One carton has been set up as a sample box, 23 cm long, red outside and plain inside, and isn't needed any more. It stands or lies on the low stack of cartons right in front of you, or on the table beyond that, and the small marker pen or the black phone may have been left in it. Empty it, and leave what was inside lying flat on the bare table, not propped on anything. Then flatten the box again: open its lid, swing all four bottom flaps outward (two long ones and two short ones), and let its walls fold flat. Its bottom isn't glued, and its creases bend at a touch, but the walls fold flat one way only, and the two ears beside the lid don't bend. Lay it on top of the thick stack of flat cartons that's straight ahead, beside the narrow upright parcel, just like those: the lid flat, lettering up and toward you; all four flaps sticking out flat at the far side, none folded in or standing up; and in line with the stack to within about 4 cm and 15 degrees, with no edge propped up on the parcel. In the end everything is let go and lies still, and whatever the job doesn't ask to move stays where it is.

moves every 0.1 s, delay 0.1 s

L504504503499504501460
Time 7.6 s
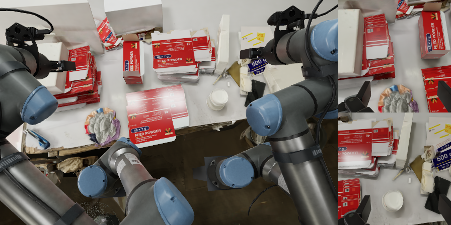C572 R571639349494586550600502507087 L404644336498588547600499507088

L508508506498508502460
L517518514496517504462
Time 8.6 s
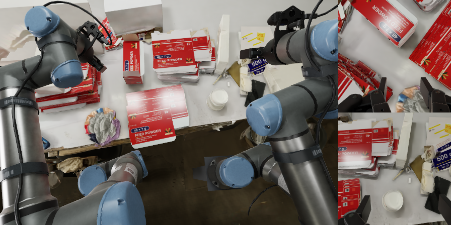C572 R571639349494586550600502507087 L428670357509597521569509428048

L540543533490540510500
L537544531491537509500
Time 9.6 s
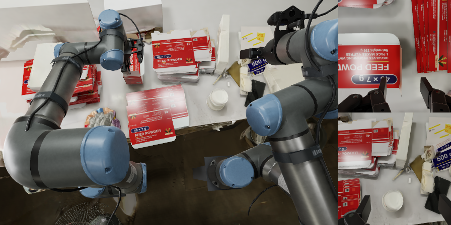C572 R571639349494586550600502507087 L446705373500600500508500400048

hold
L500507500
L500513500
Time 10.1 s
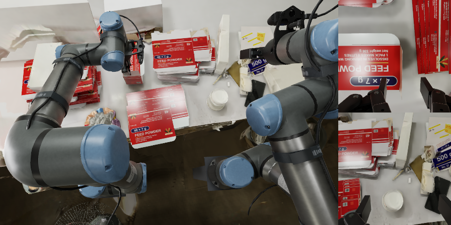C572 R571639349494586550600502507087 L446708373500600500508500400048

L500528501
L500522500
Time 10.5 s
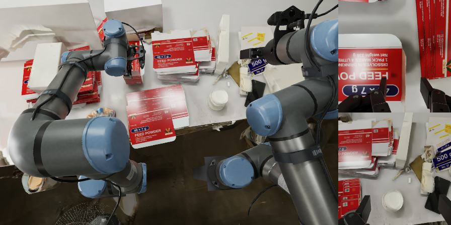C572 R571639349494586550600502507087 L446716374500600500508500400048

hold
hold
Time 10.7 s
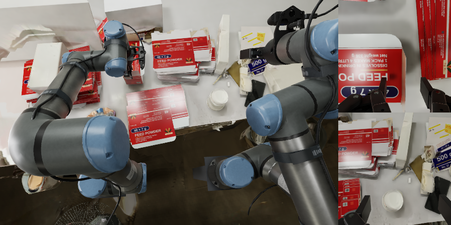C572 R571639349494586550600502507087 L446717374500600500508500400048

L500501500500500500460
L500502500500500500460
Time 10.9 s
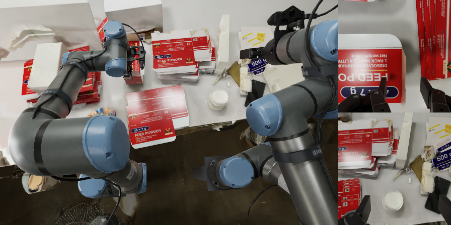C572 R571639349494586550600502507087 L446717374500600500508500400047

L500502500500500500460
L500501500500500500470
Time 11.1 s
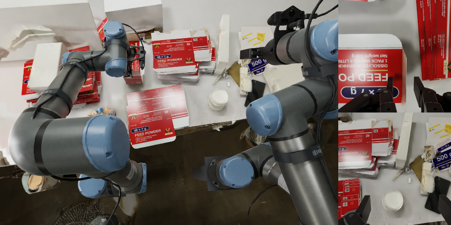C572 R571639349494586550600502507087 L446717374500600500508500400023

L500501500500500500484
L500501500500500500495
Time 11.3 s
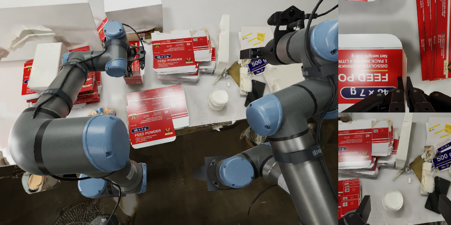C572 R571639349494586550600502507087 L446717374500600500508500400004

hold
hold
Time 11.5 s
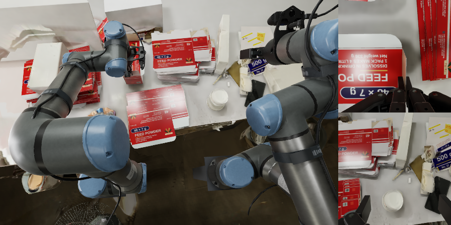C572 R571639349494586550600502507087 L446717374500600500508500400003

hold
R492504504498500500460 L498495499499502500497
R484508507496500500460 L497489499499503500497
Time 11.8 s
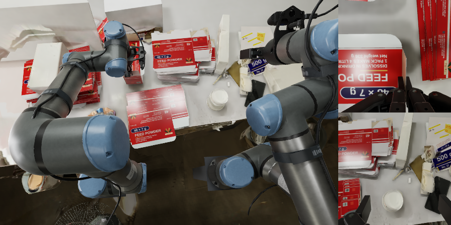C572 R570640349494586550600502507087 L446717374500600500508500400003

R465517517492499499460 L486489497500511500497
R453522523489499499474 L477492498501518500497
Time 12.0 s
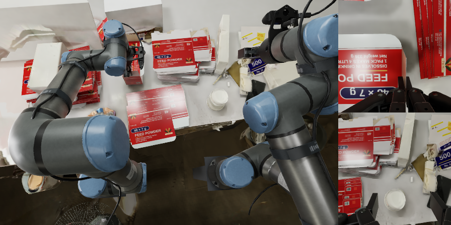C572 R567641350494588547600503507063 L446716373500600499505499400003

R439529530485499498489 L467497497501527500497
R434531531484499498500 L465498498501530500497
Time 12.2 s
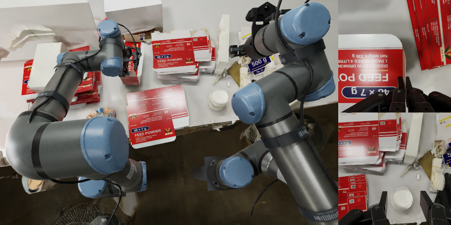C572 R557646354495591541600502508045 L441715372500600499491499400003

R430534533483498498500 L463498500501532500497
R430533533484498499500 L464497503501531500497
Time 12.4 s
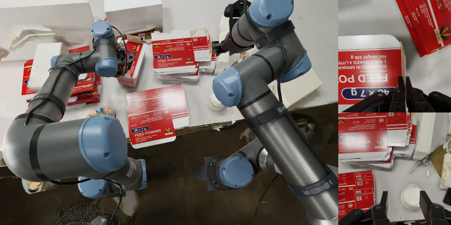C572 R544652360497595531600501508044 L434715372500600499472499404003

R431533533484499499500 L465497507500531500497
R430533532484499499500 L467497509500531500497
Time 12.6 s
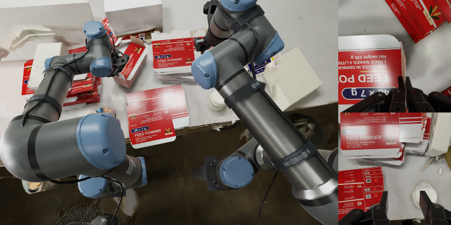C572 R531658365497598521600501510044 L428715372500600499453500412003

R430534532483499498500 L469498513500532500497
R430534533483498498500 L470499514501531500497
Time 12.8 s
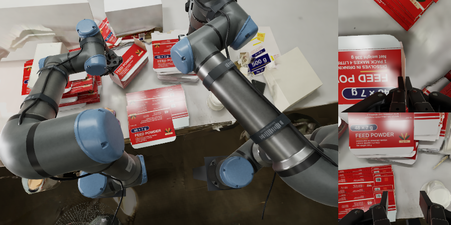C572 R518664371498599511599501510044 L422715373500600499436499423003

R431534533483498498500 L473499517501531500497
R431533533483498499500 L475498518501531500497
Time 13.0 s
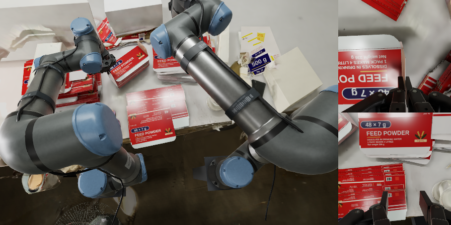C572 R505670376500600500599500511044 L416715376500600499422500437003

R430533532483499499500 L479498521500532500497
R430534532484499498500 L481498521500531500497
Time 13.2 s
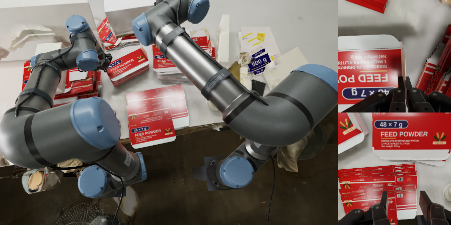C572 R492676382501599489599500512044 L412715379500600500411500454003

R435532530485499498500 L486499518500525500497
R440530528486499498500 L489499514500520500497
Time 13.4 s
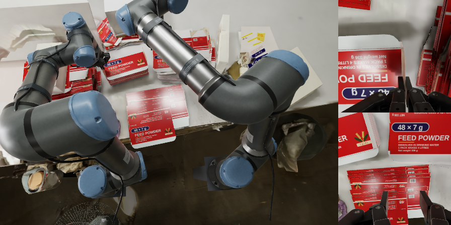C572 R480682387503598479599500513044 L409715382500600500404500472003

R456522520489499499500 L495504509500511500497
R469517514492499499500 L497508505500506500497
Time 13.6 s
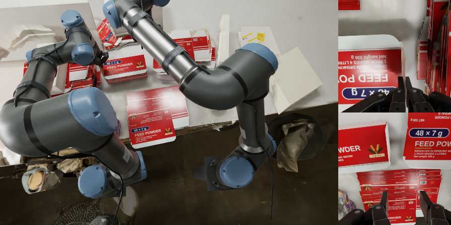C572 R469687392504596471599500513044 L407715384500600499401500483003

R487508506496499500500 L499507502
R494504503 L499503500
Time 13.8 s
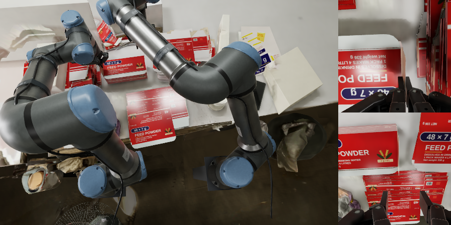C572 R464689394505594467599500514044 L407717385500600500401500486003

hold
hold
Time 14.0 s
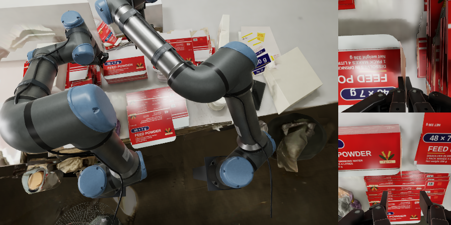C572 R463690394505594466599500514044 L407717385500600500401500486003

hold
L500499500500500500540
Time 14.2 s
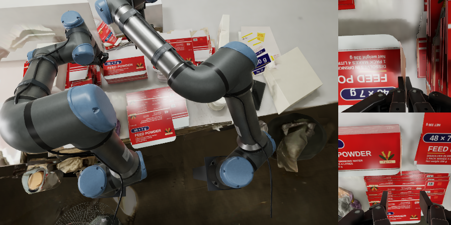C572 R463690394505594466599500514044 L407717385500600500401500486003

L500498500500500500540
L500490500500500500540
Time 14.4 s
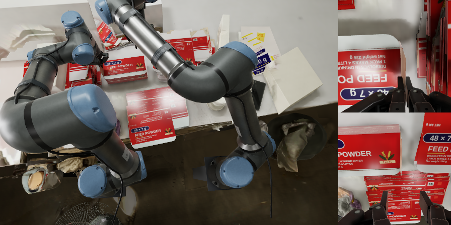C572 R463690394505594466599500514044 L407717385500600499401500486010

L500481501501500501540
L505465497506499501540
